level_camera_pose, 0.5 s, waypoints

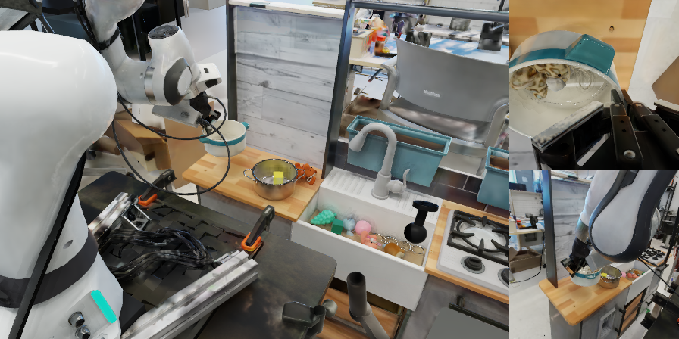R -142 538 958, 18 92 34, -88 0 47, 6. Camera 663, 0 58 81, 100 1 0
R464635490518592534412500547006

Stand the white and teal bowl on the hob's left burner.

R507634464522592532418500557000
